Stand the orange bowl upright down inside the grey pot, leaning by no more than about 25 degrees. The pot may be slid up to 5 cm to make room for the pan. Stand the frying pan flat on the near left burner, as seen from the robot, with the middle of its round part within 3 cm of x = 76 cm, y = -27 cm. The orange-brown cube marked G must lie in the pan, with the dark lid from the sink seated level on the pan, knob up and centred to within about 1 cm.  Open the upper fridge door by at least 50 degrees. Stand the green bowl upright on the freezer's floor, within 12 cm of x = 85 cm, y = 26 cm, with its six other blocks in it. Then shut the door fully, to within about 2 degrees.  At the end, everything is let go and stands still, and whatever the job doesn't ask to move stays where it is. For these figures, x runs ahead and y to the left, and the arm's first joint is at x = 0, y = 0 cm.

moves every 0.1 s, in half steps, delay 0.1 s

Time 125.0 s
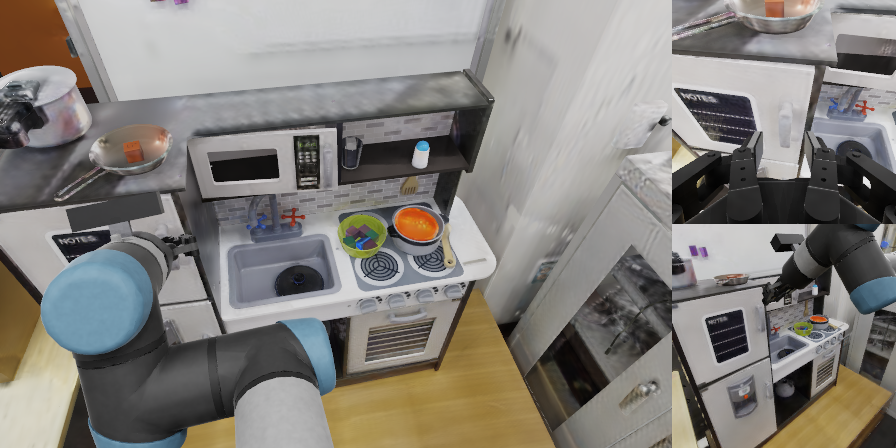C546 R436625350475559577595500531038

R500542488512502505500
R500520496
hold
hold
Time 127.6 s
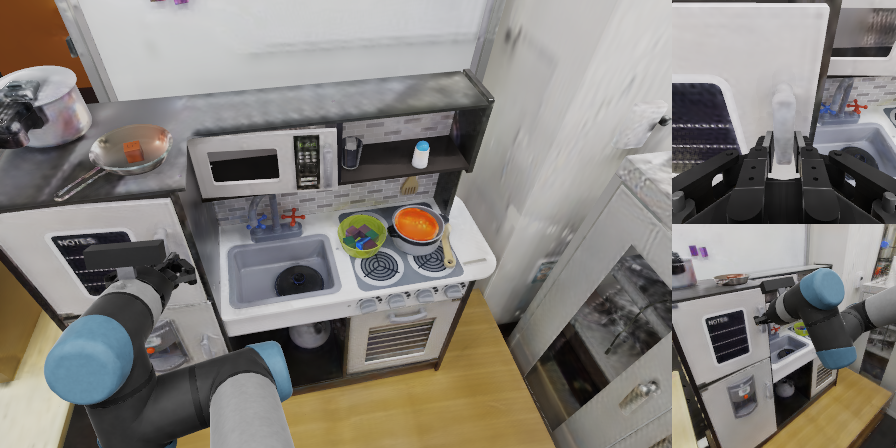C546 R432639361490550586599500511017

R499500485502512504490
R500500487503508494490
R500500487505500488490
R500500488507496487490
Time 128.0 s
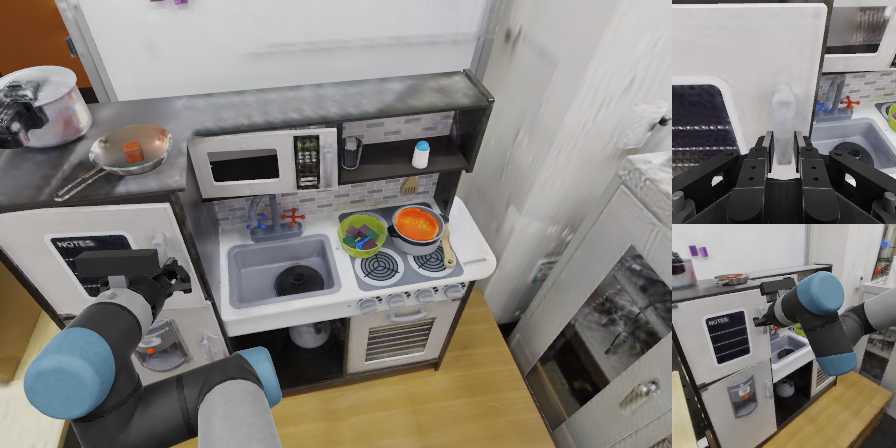C546 R432639359496549587600498506018

R499500489503498501490
R500500491501502511490
R500500491499506519490
R500500491498504513490
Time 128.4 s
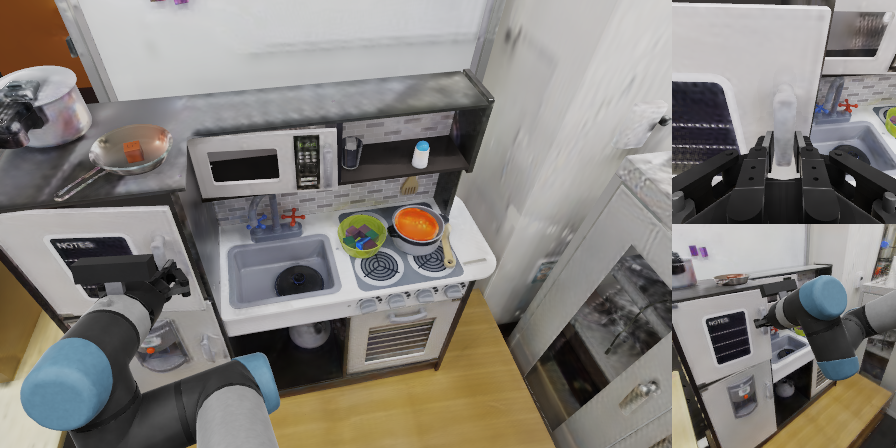C546 R432639357494547588600501506018

R500500491499504503490
R501500490501502490490
R502500492506500485490
R501500493502500487490
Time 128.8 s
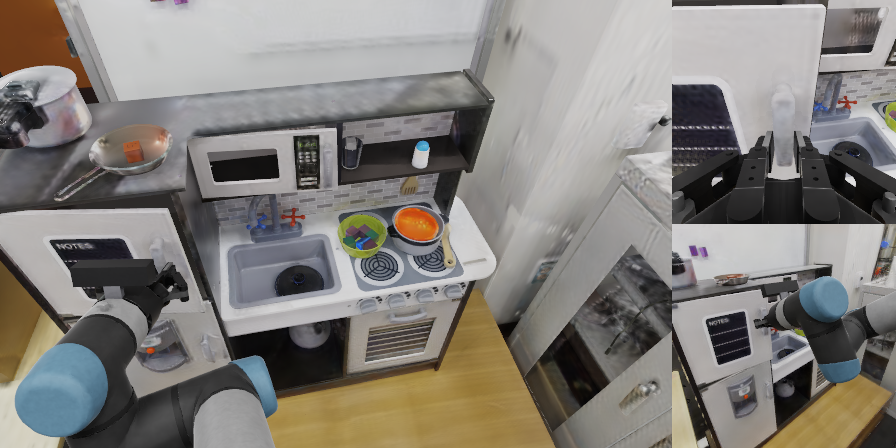C546 R432639356497547588600499504018

R499500494500502500490
R501502493498506513490
R501500493499506519490
R500500491500504512490
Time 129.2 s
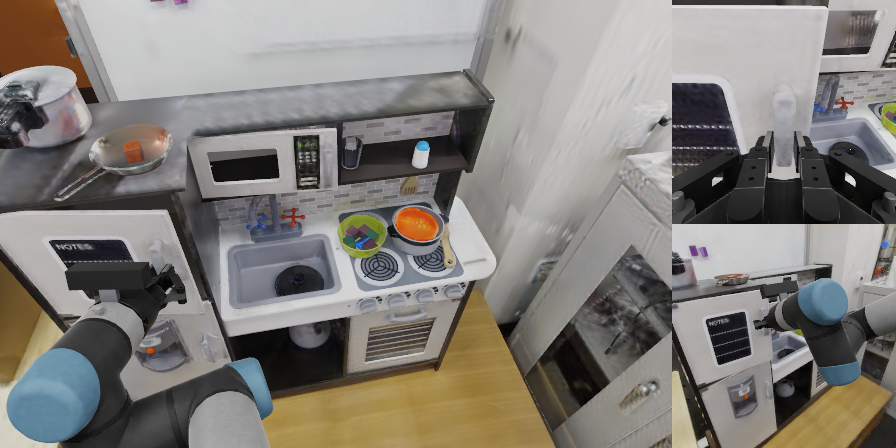C546 R432639355497546589600503502018

R501500493499502498490
R502500495499500494490
hold
hold
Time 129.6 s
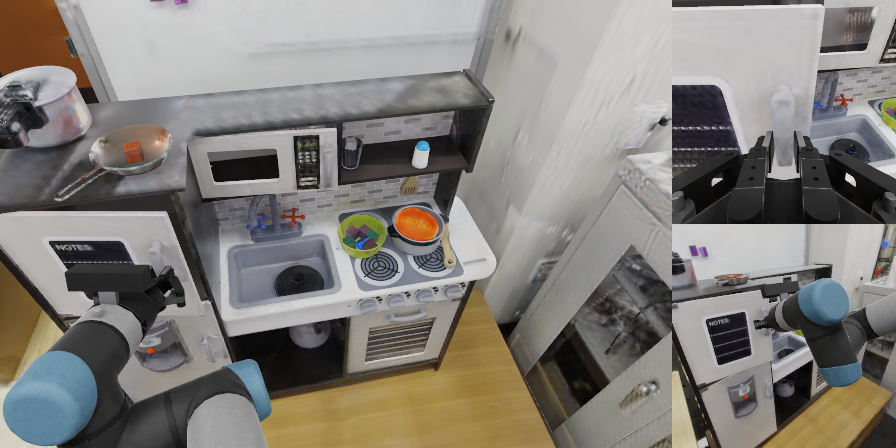C546 R432639355498547588600502501018

hold
R501500497500500500540
R502500499500500500540
R505500497496488497540
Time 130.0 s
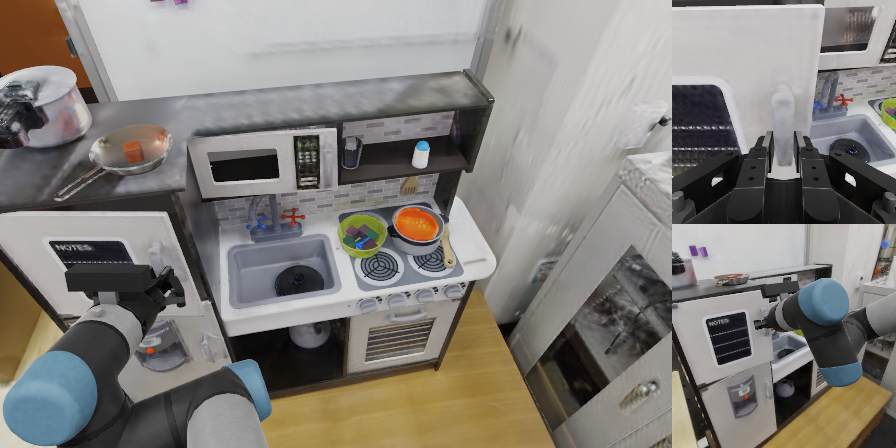C546 R432639355498547588600502501029

R508500498493478495540
R510500501493456495540
R510498506496444497530
R509498509500432500517
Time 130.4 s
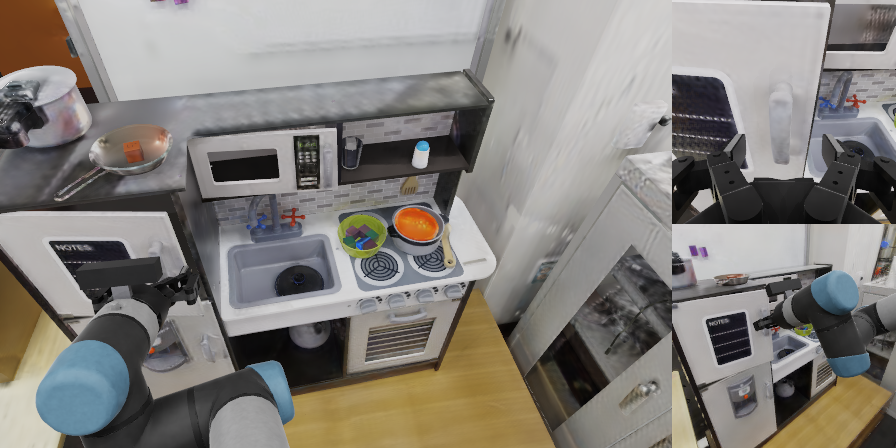C546 R433640355484550585598500519074

R507496508501432502500
R498498513501432502500
R491496516500432500500
R484498516502438499500
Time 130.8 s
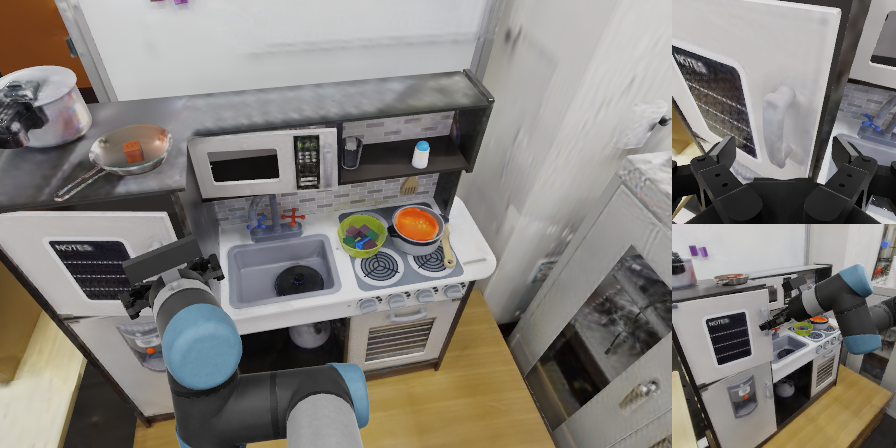C546 R433640357446550568578501562085

R482498510502444499500
R481502481502468499500
R480502459500488500500
R483506427500504500500
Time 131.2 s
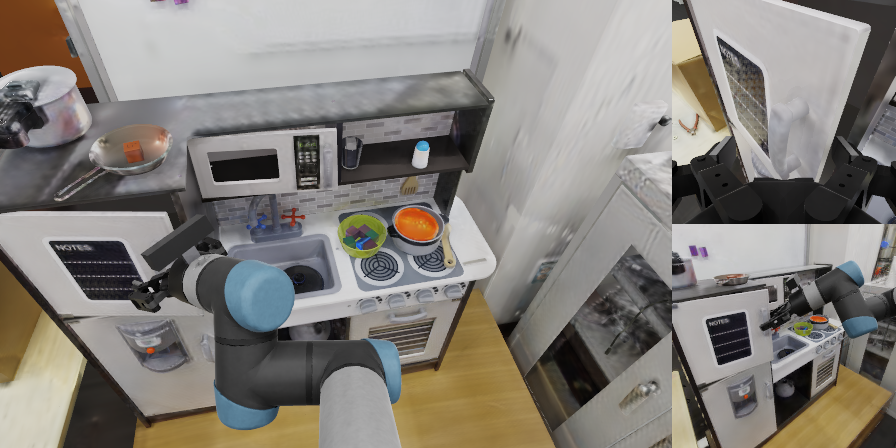C546 R430640355432550553562500579085

R485506415501506502500
R480508397501508502500
R475508391500508500500
R463510386500508500500
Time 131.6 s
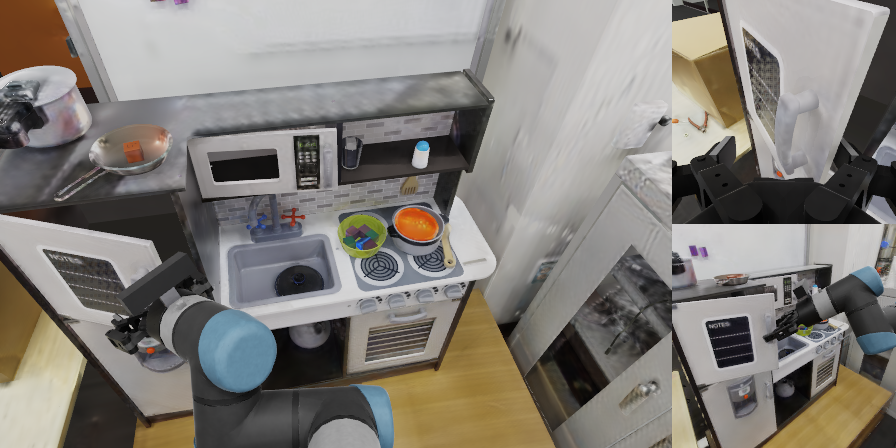C546 R426642338434550556565501576085

R457510387502508499500
R444510394501508502500
R439510397500508500500
R429510404500508500500
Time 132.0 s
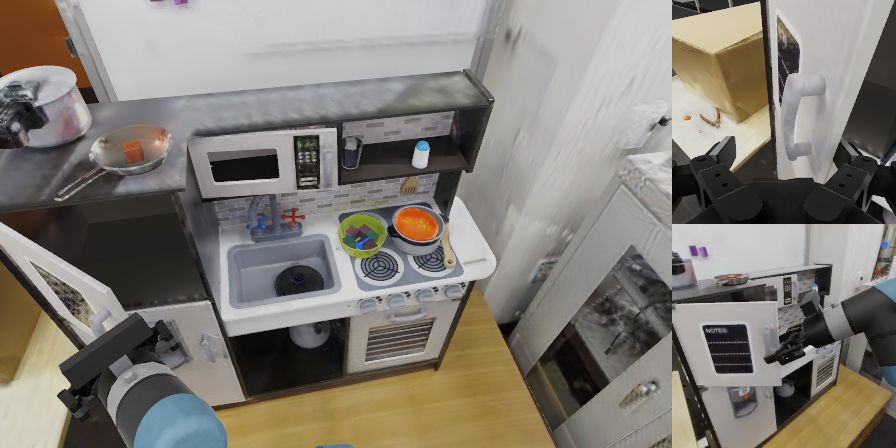C546 R418644319437550559569500573085

R424510407502508499500
R431508424500506500500
R440508437500504500500
R466506466
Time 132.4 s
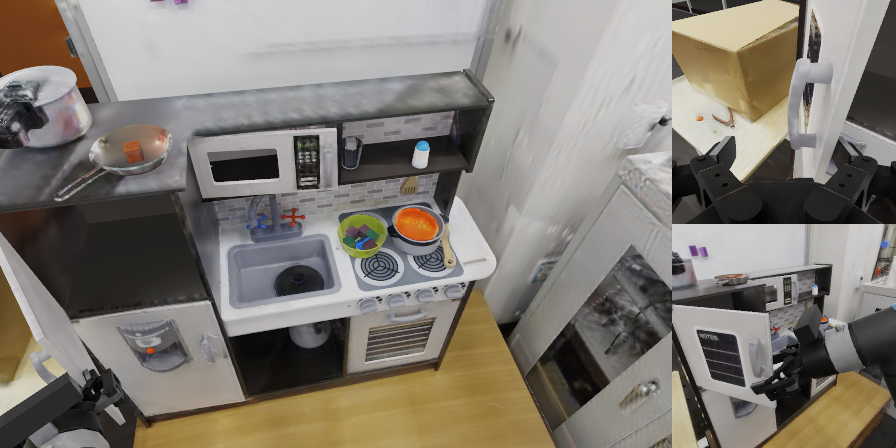C546 R406646305440550562572500570085

R483502486
hold
hold
hold
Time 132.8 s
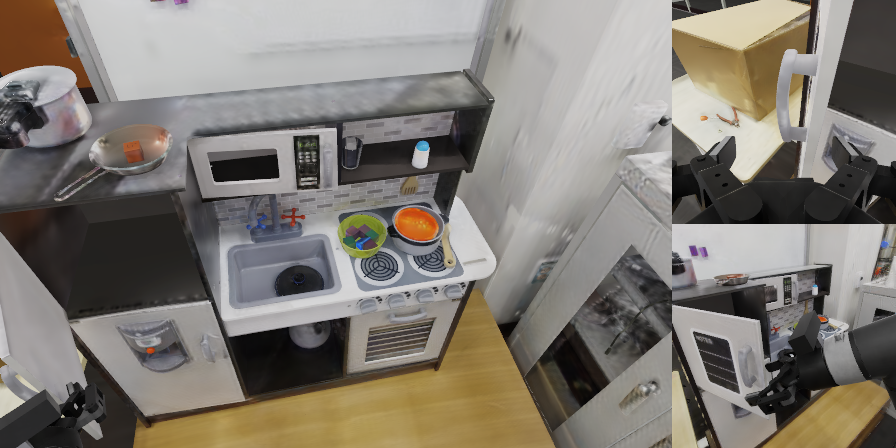C546 R404646303440550562572500569085

hold
R523500479
R548500458
R595500478
R625498516
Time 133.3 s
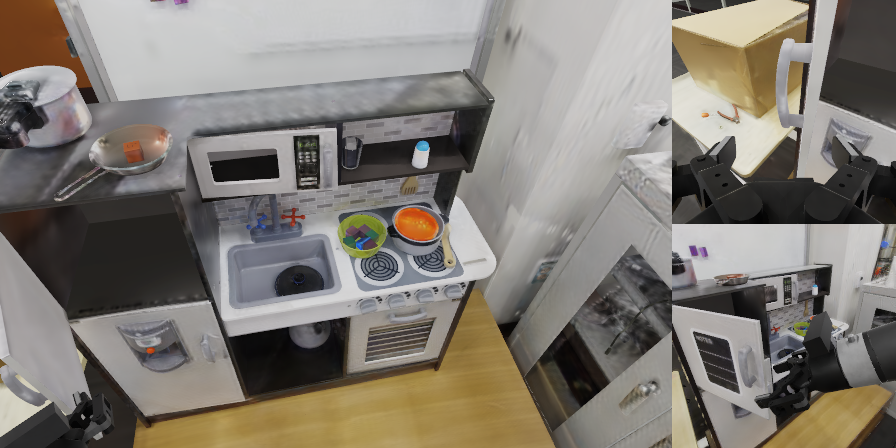C546 R411646298440550562572500569085

R643500561
R636500578
R630508596500502500500
R629512598501502497500
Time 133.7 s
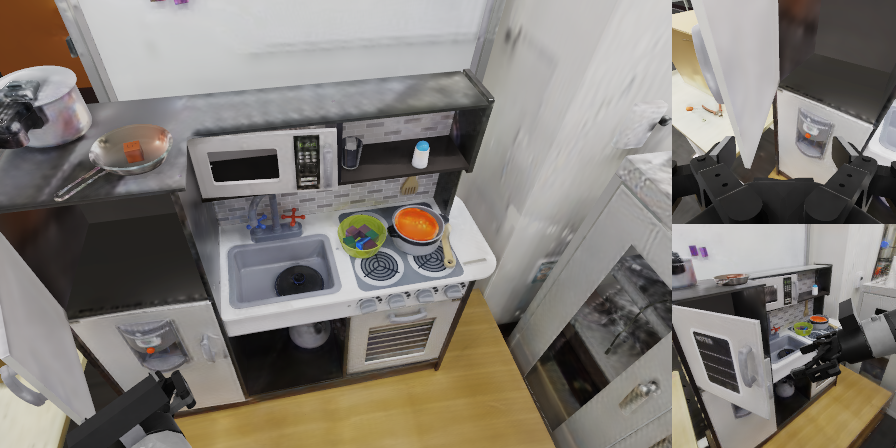C546 R436646312440550562572500569085

R623522604499504494493
R618526609500504491493
R610538613499506489487
R606544615500506487493
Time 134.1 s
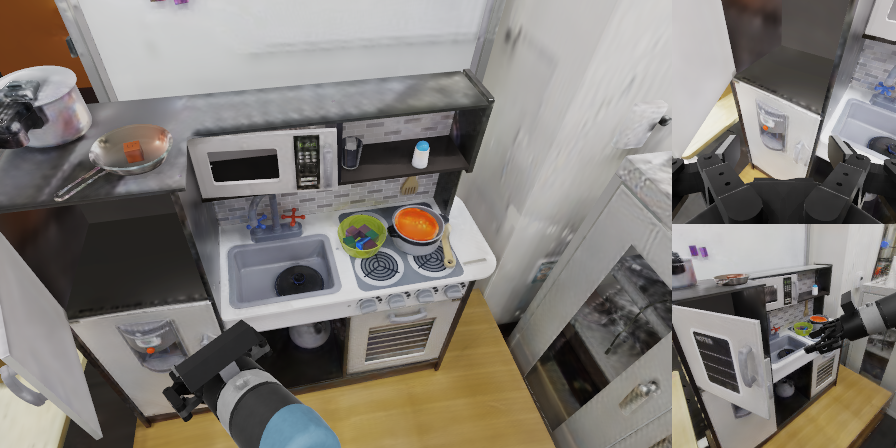C546 R457651331444553564574497567077

R601548618497508486487
R600550621498508483493
R600550621499508485487
R600552621499508485493
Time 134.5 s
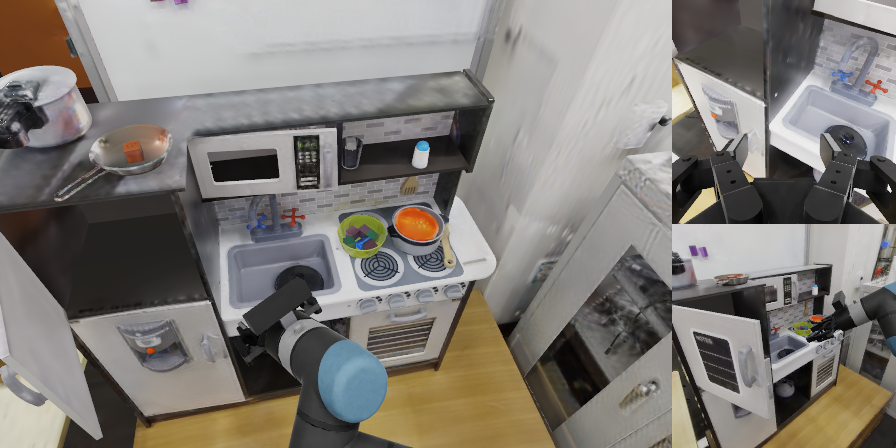C546 R475660353453559566576490564064

R601550618497508486486
R599552619496508484493
R599550619498508483486
R600552621499508485492
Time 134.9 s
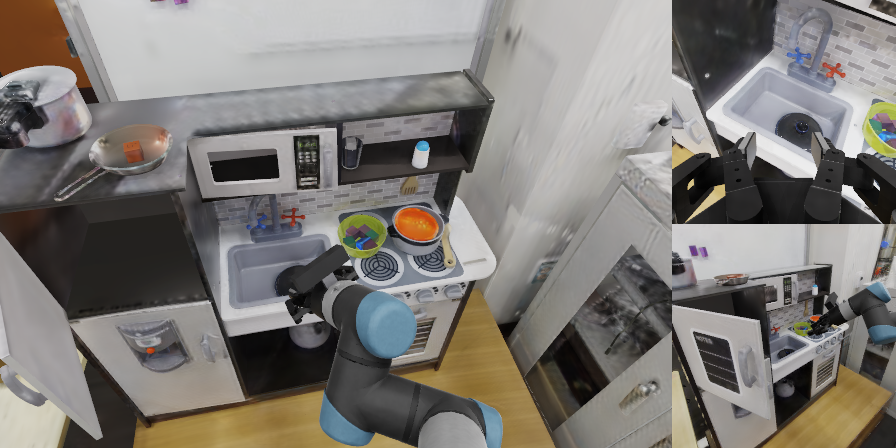C546 R493668374462564567578484560049

R588550623498508488489
R575550625499506489500
R549548628498504492495
R533546628499502494500
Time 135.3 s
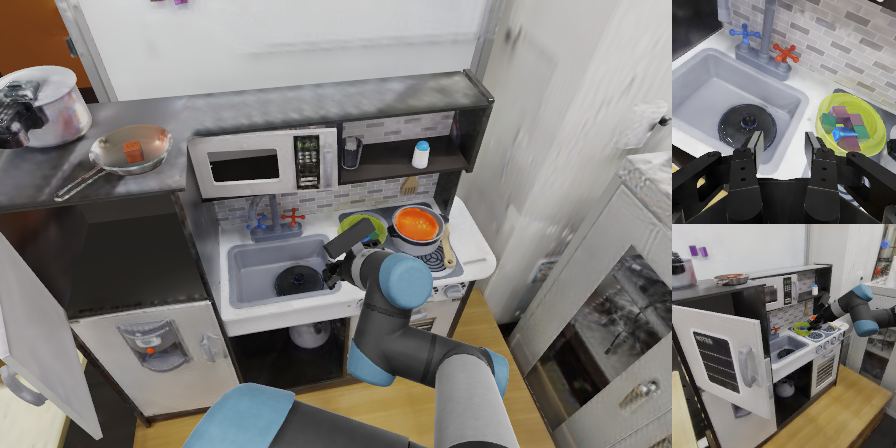C546 R507677397470567568579478557038

R514538609
R505532588
R498518547
R497510520
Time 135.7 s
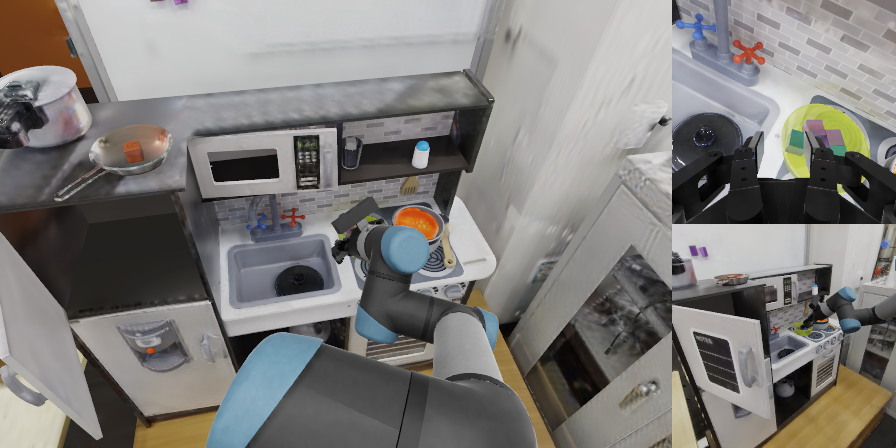C546 R509682414471567568579477557036

R496504497
R497502499
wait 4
R496516505500500500491
R492532511500500500491
R491542516500500500490
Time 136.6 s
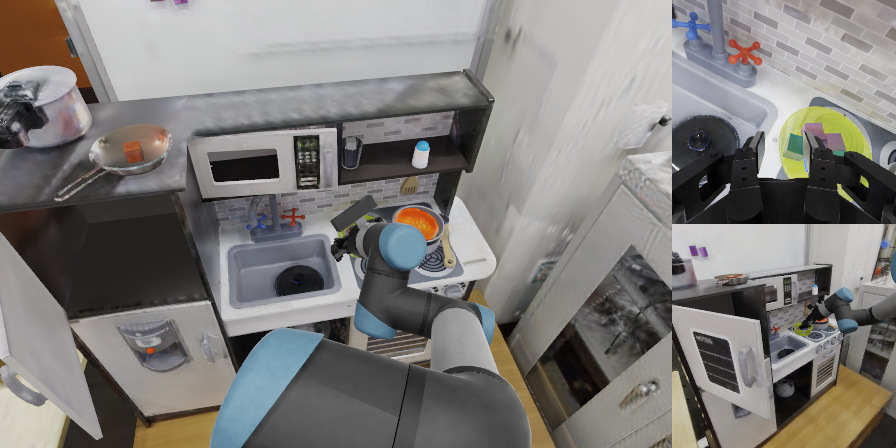C546 R508685415471568568579478557028

R493538517
R494532515
R494530515
R496518509
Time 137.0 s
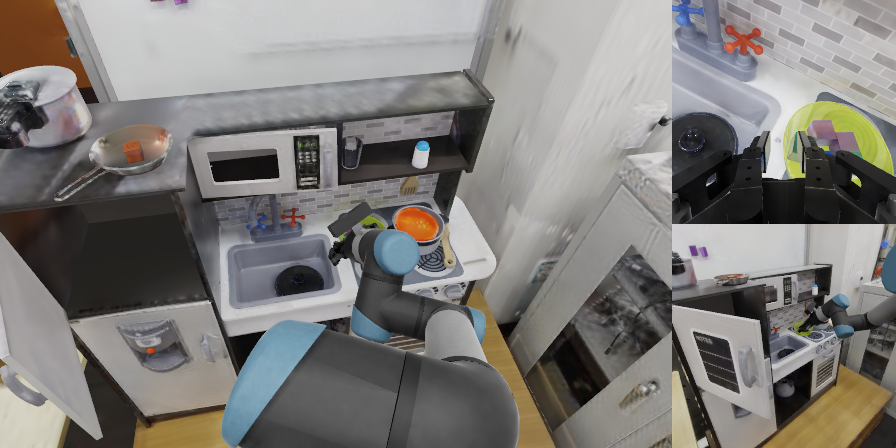C546 R507691417471568568579478557025

R499508507
R501500502500500500494
R501500502500500500494
R501500502500500500475
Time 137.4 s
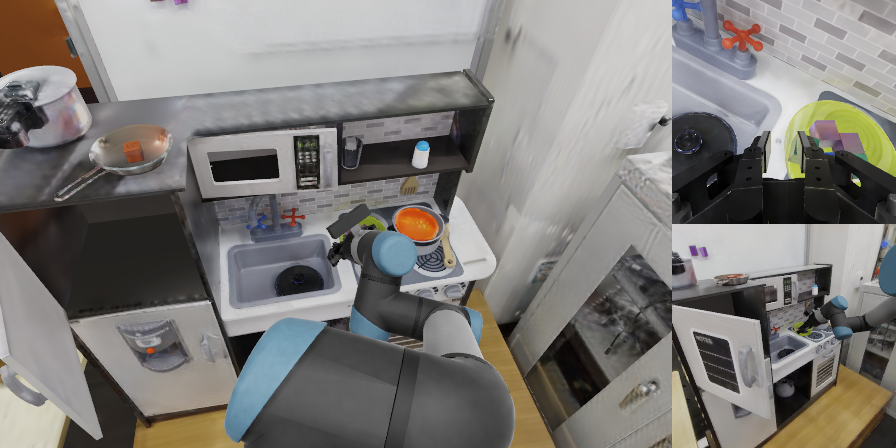C546 R507692418471568568579478557019

R501500502500500500481
R500500500500500500482
hold
hold
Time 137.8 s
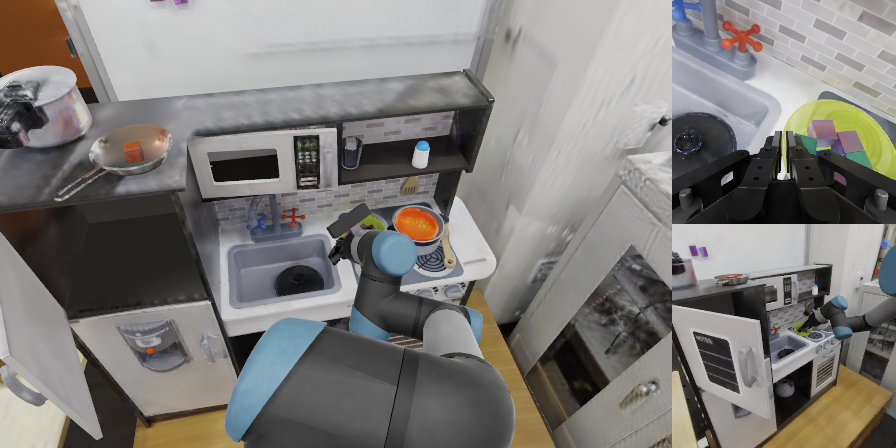C546 R507692418471568568579478557005

hold
R499476494
R498450488
R494428447
R491424412
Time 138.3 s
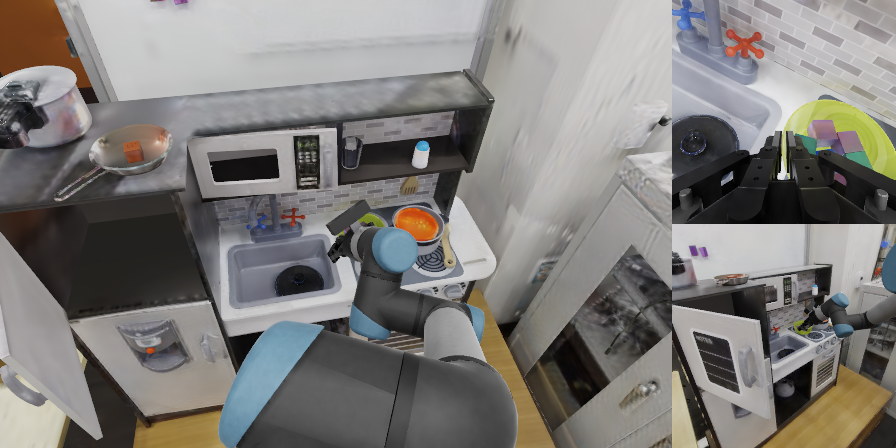C546 R506686415470568567579478557004

R479428375
R472432369
R449444368
R432452375
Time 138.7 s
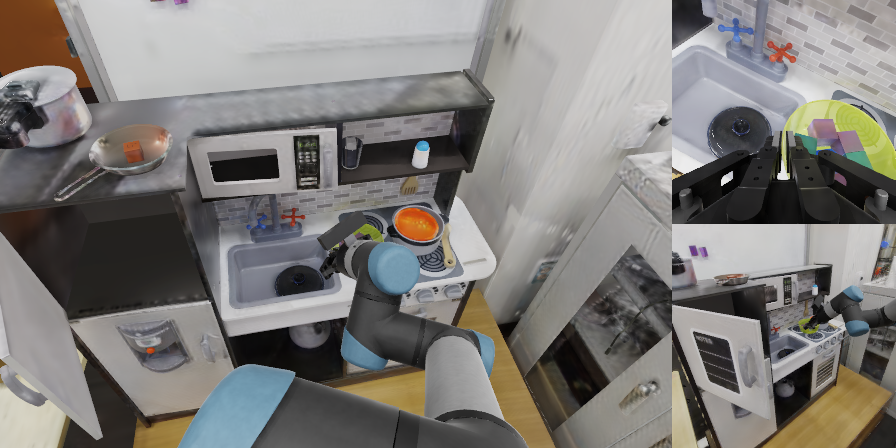C546 R501676392470568567579479557004

R413462381
R405466383
R397470390
R391470393
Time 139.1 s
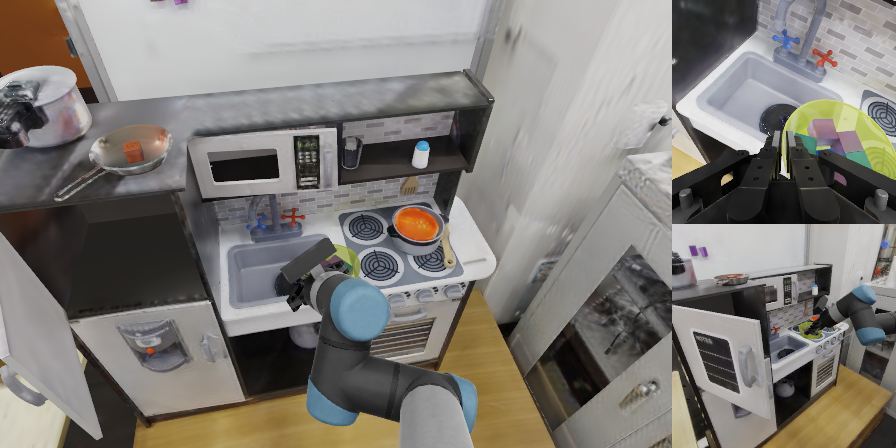C546 R484671371470568567579478557004

R385474401503496501496
R379474407
R370480421501492502496
R363480429501492502496
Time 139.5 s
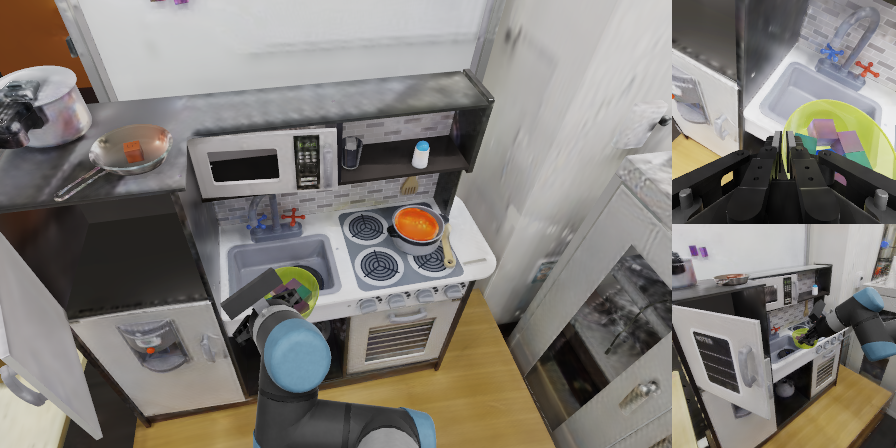C546 R463668354469568566578479559004

R357486443501488502496
R355488451504488503496
R356492465502488504496
R355492472502488504496
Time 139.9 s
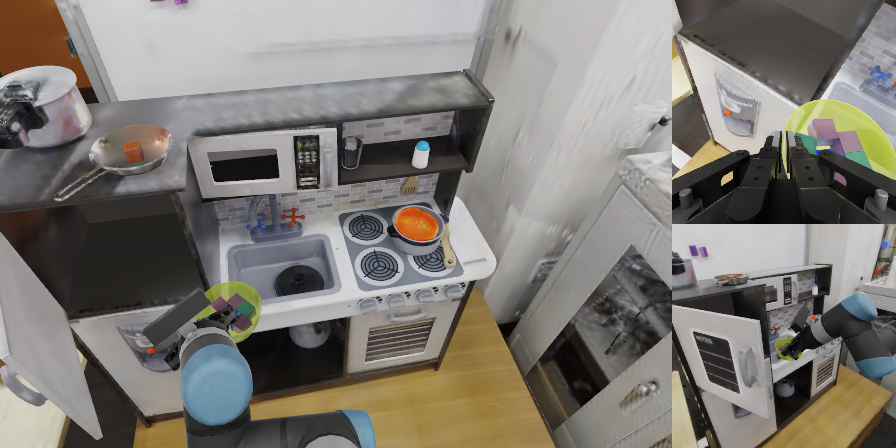C546 R440667346464567564574479564004

R383494482501490502496
R408496486501490502496
R456496494
R480496497
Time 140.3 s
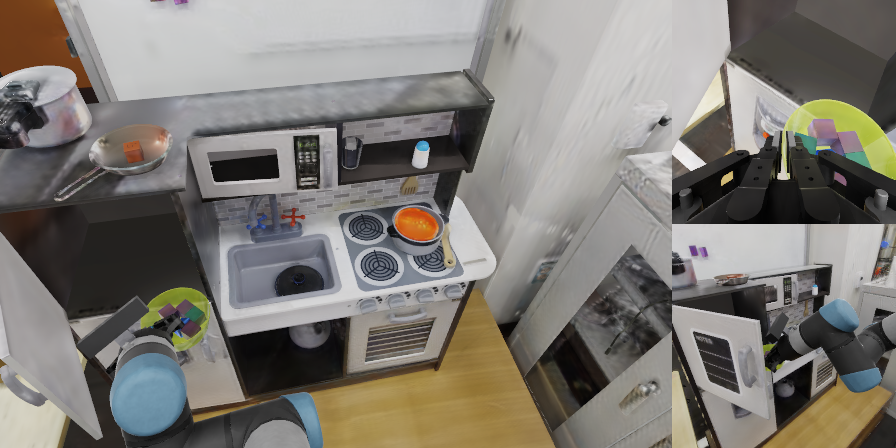C546 R419666342458567562570480569004

R500496500
R500496500
R500496500
R500496500
R500496500
R500496500
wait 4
R485500526
R470502553
R445506596
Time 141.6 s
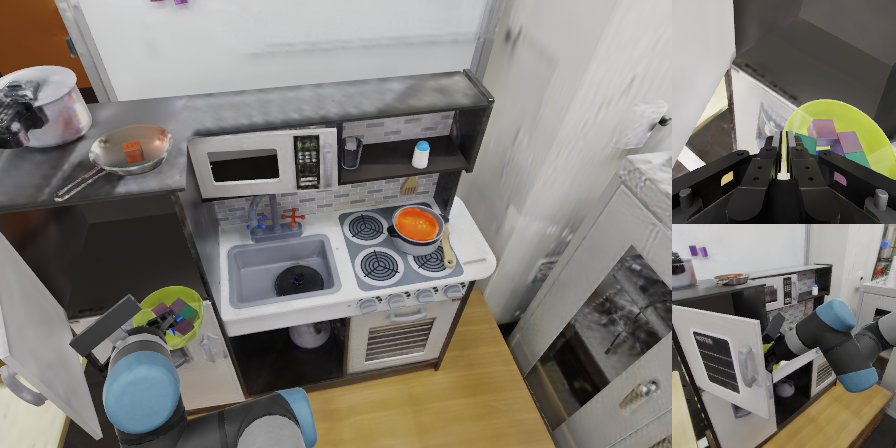C546 R417665346458566562570480569004

R435510615
R424512632
R424514632
R430524618499500498496
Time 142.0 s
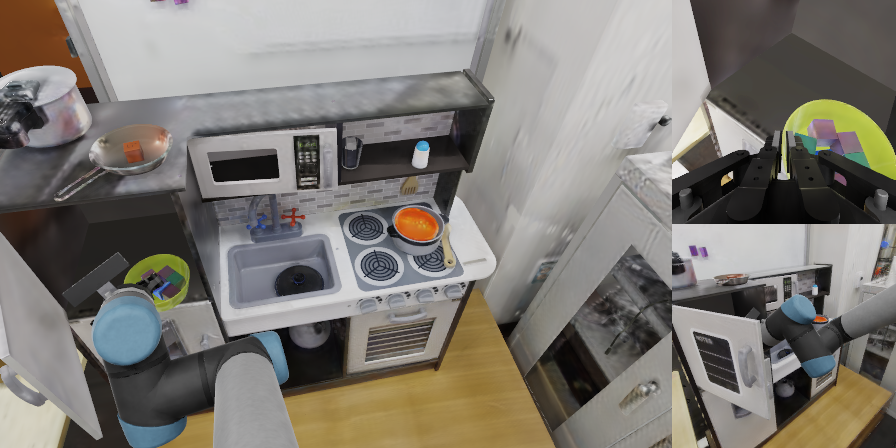C546 R404666368458566562570480569004

R440534603
R459546566
R472550545
R488538516
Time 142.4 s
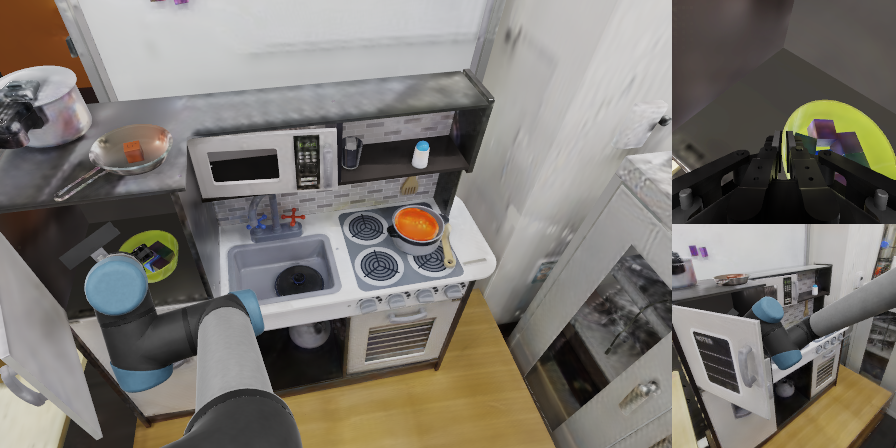C546 R396672382458566562570480569004

R495520507
R499508498499502498519
R499508498499500498519
R499508498499500498519
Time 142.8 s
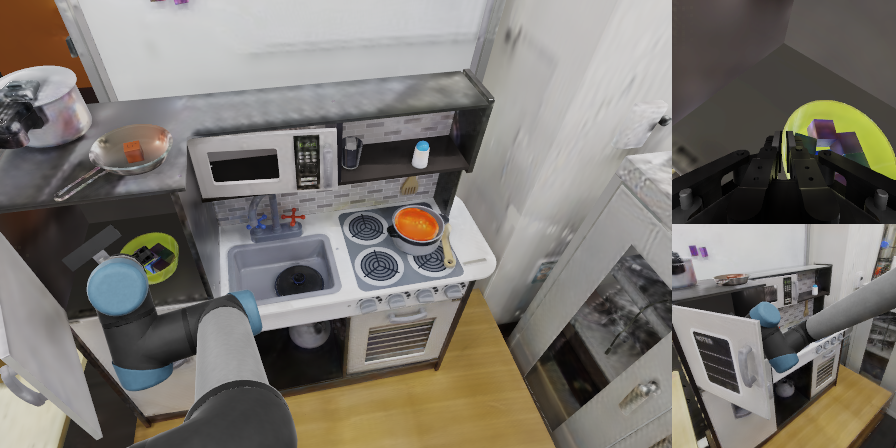C546 R395673383458566562570480568011

R500506500499500498507
R500506500
R500504500
hold
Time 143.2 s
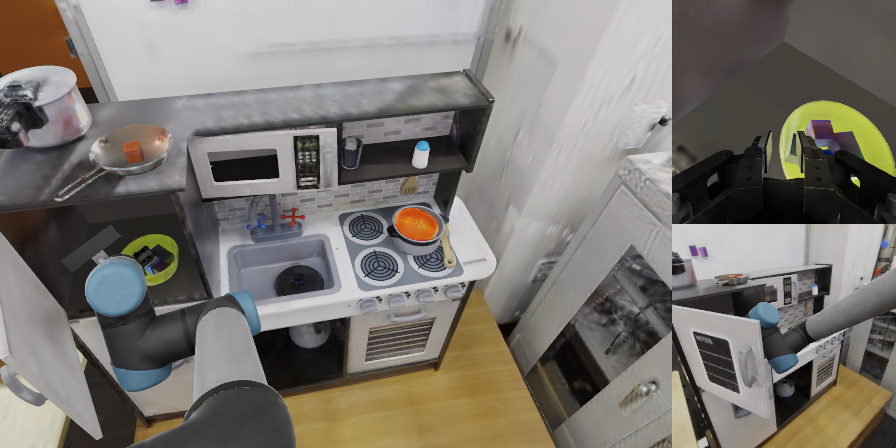C546 R395674383459567562570479568024

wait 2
R507474492
R513444482
R544440442
R573458408
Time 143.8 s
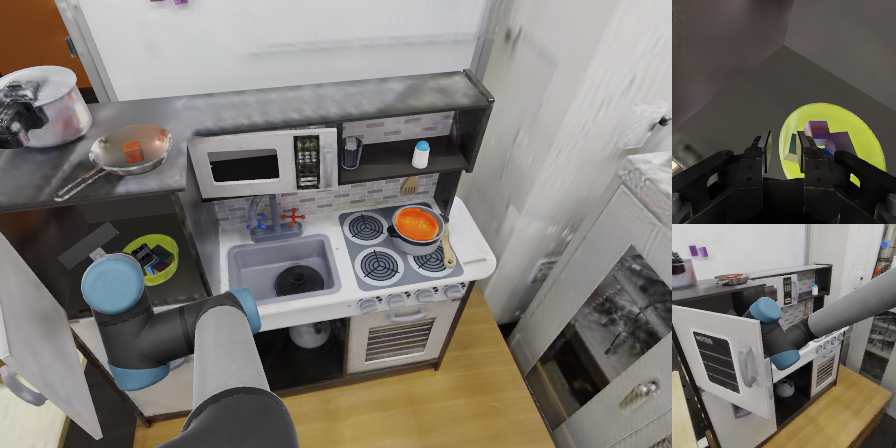C546 R397668379459567562570479568024

R596478379
R598482376
R592488368503506505500
R585490363506510511500
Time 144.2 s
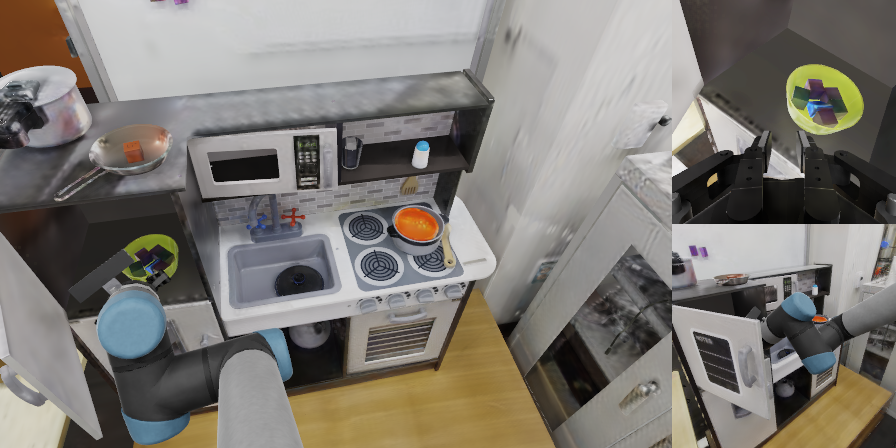C546 R414666357459567562570480568024

R569496355508518519500
R558498352508522523500
R542504347509532529500
R532504346511536533500
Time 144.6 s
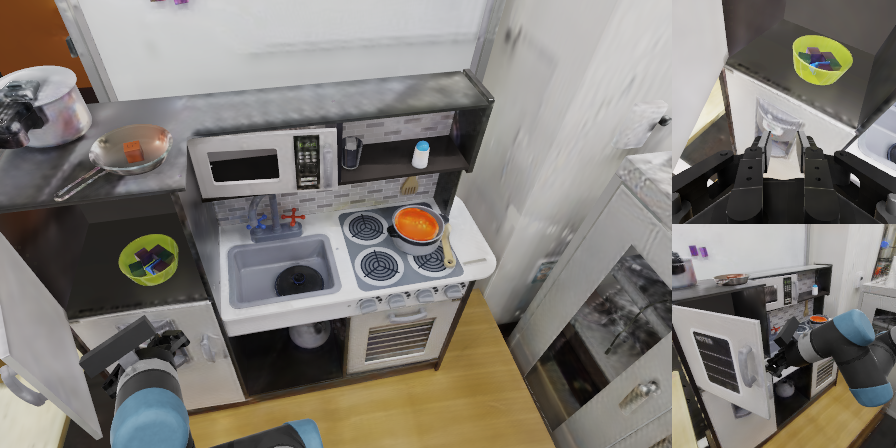C546 R425666330460559570581487557024

R504506345513536532500
R483506348511530528500
R433502365507518517500
R401502385503510510500
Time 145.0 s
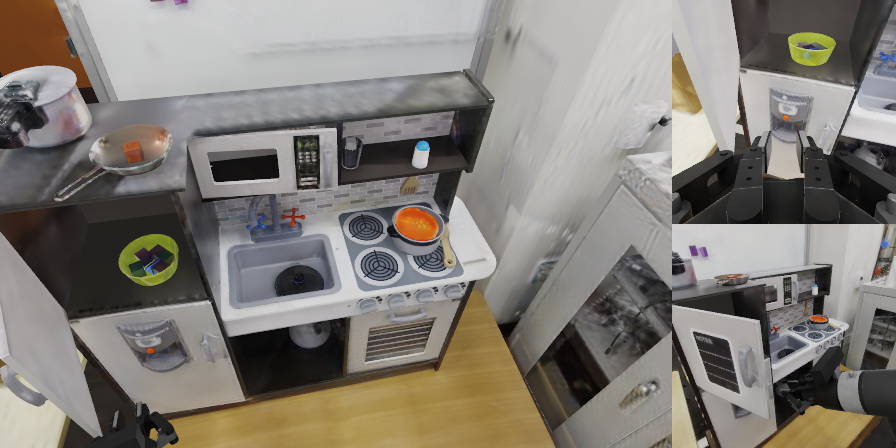C546 R423668303465548581592499540024

R369498439
R364500481501504502500
R402498533
R446500552
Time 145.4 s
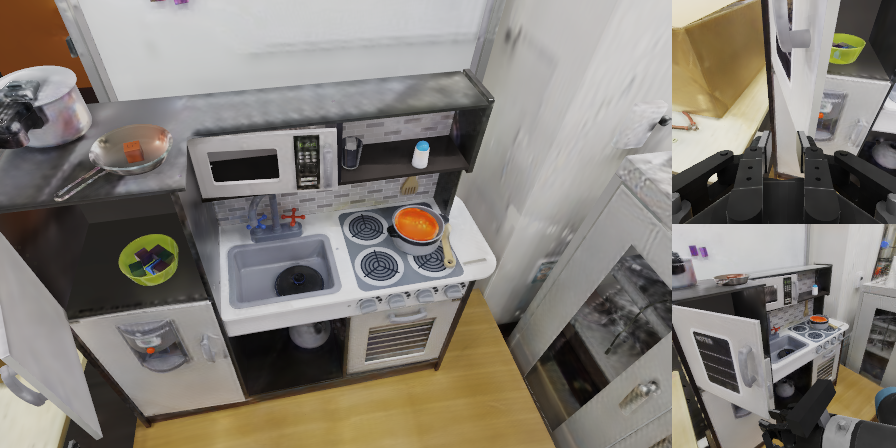C546 R399668297466547582593500538024

R488500545
R495500521
hold
hold
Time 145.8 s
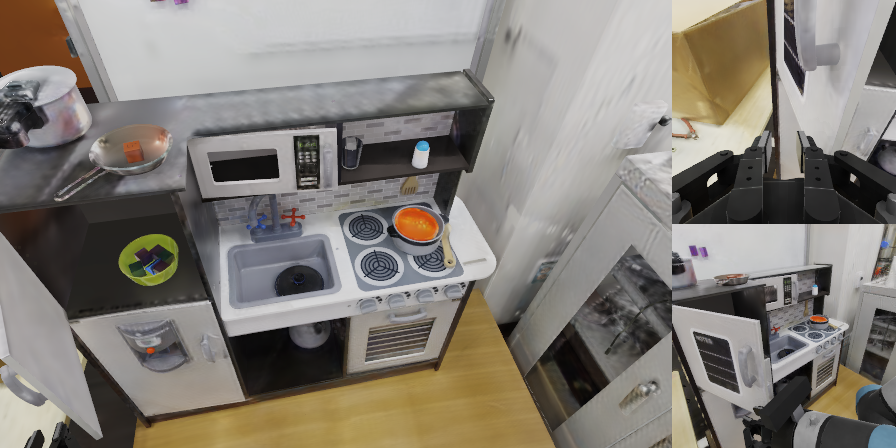C546 R398668302467547582593500538024

R526500518500504500500
R549500535
R575498562500508500500
R583496573500510500500
R584496587500512500500
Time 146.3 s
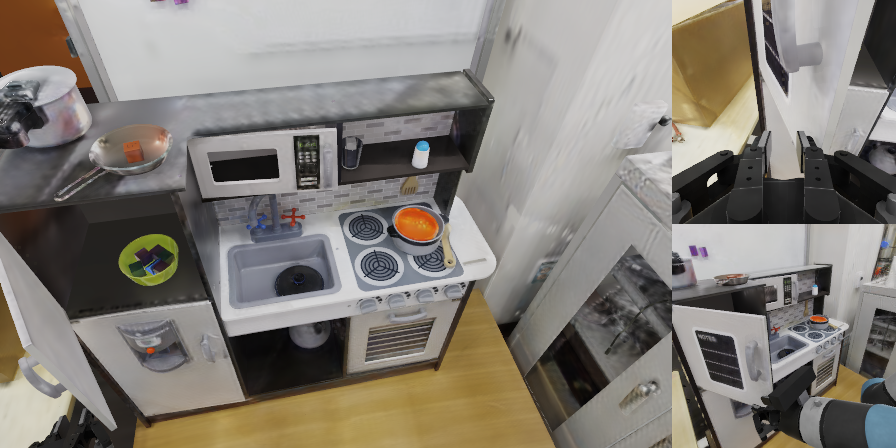C546 R407668310469547583594500535024

R579496591500512500500
R568496600500510500500
R562496605500510500500
R549498610500510500500
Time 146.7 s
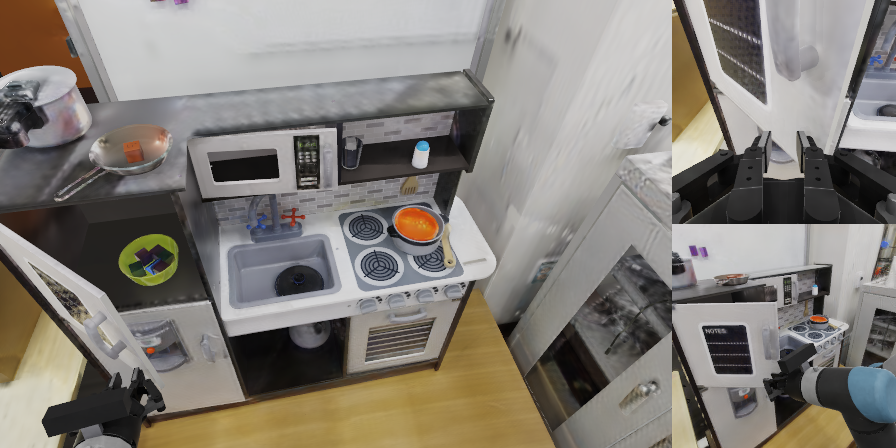C546 R420668326476547585596500528024

R542498614500512500500
R530500613500512500500
R524500615500510500500
R512500598500508500500
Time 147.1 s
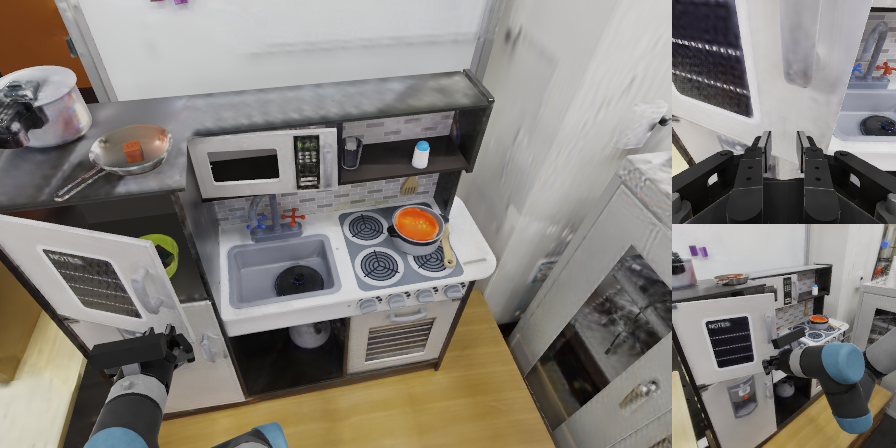C546 R428668349482547586598500520024

R507500583500508500500
R501502565500506500500
R500502564500506500500
R500500538
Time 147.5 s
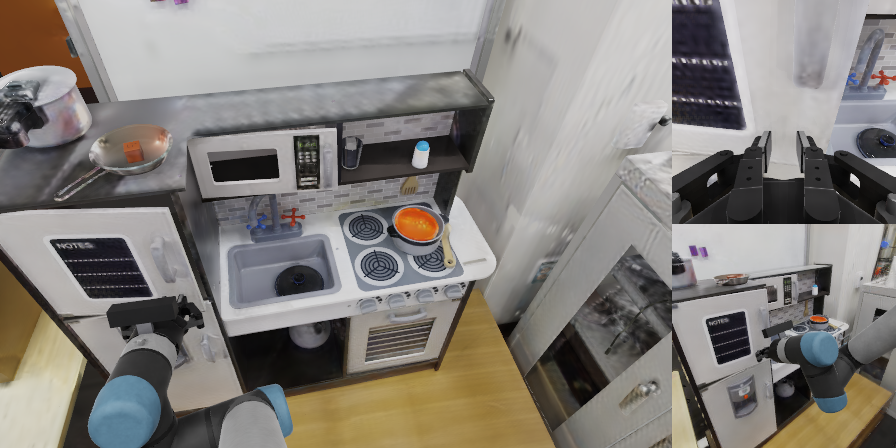C546 R428668363485547587599500517024

R501500518
hold
hold
hold
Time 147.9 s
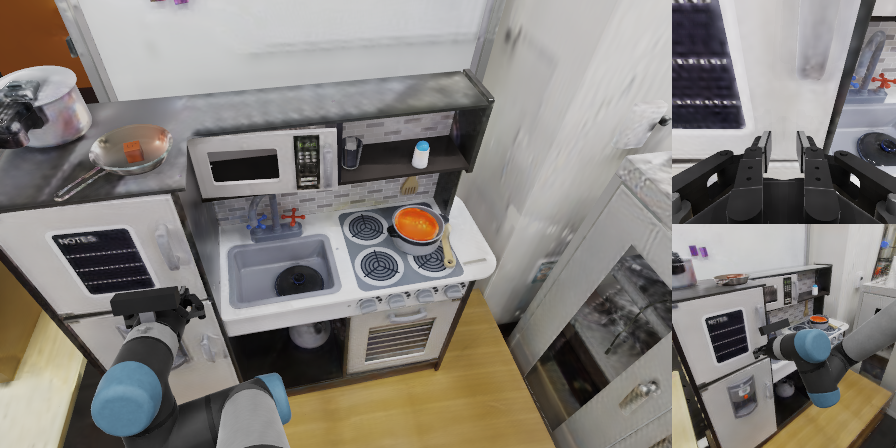C546 R428668365486547587599500516024

hold
R512490473
R524480444
R531432428497500499500
R530392434495498498500
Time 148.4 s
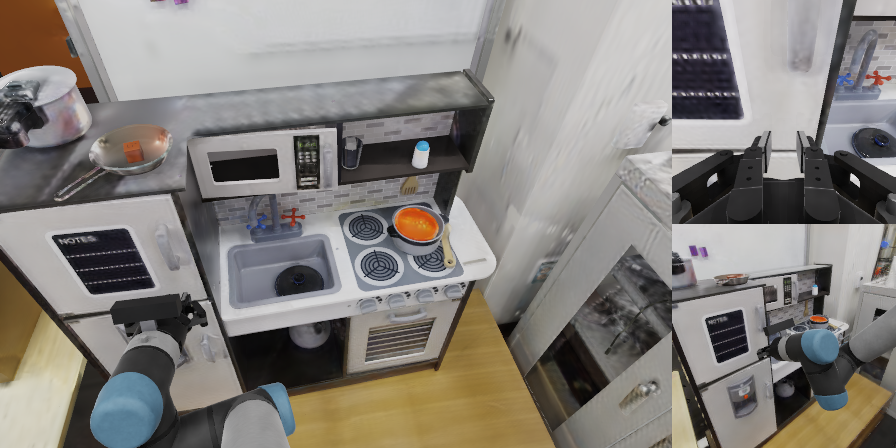C546 R431665357487548587599500515024

R518350463490496499500
R509342484488494500500
R502332504487494498500
R504332503487494498500
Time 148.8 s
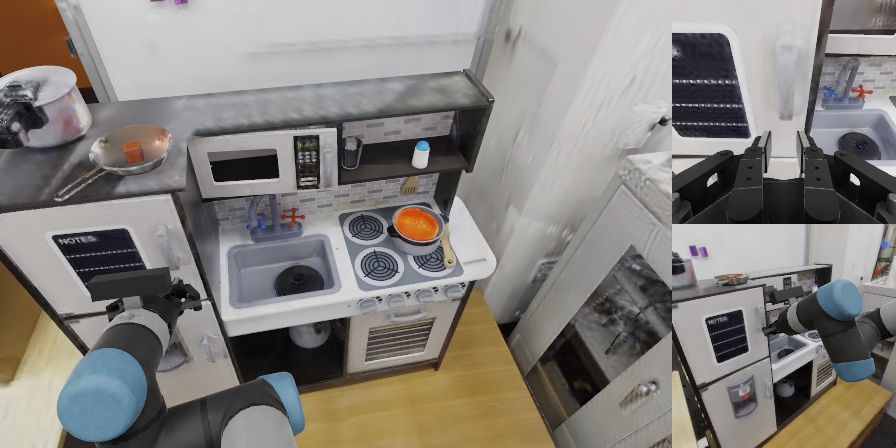C546 R434638353485555582598500518024

R503332505487494498500
R505332504488494500500
R503338519484508509500
R503342530480520518500
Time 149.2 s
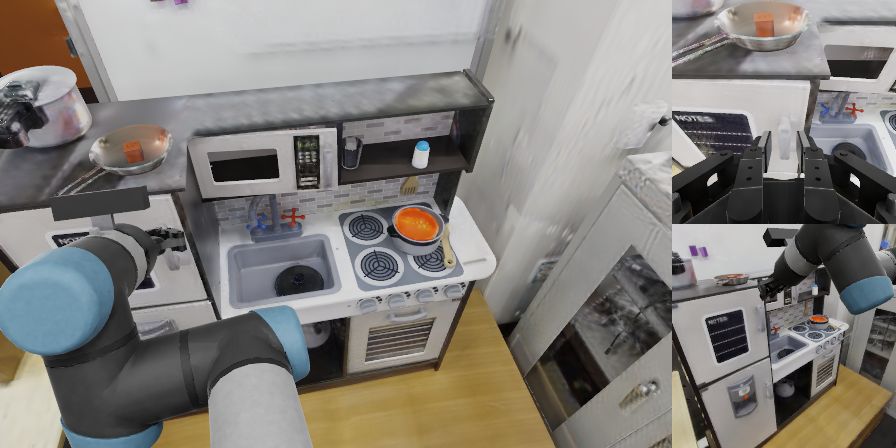C546 R435609354483562577598502520024

R501382547477540529500
R500420555477548533500
R499462560477556538507
R498472558479556537507
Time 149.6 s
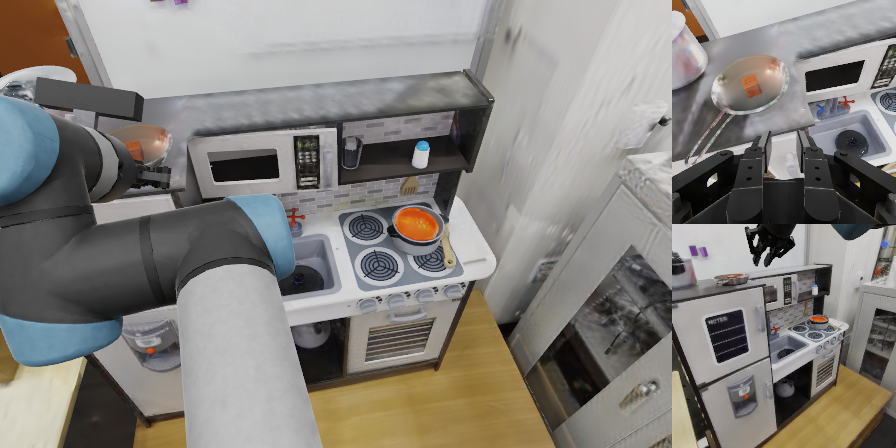C546 R435592364491570570597522490025

R494498572481552536509
R491512587483548532500
R491532587488530520500
R492538573493514508500
